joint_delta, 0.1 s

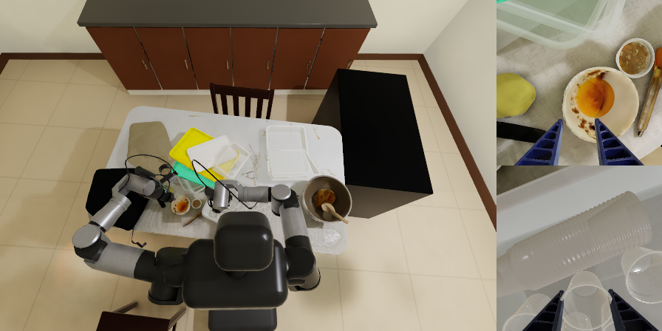R joints -81 -14 75 -84 -66 81 -50, 313 82 37, 9 10 -99, 75 -66 0, 42. L joints -37 90 -41 -102 99 63 107, 349 344 111, 12 -26 -96, -62 -77 14, 32. Camera 5 -23 1271, 41 -3 -91, -2 -100 2

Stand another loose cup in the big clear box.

R501502501501501498497504 L500500500500500500500499
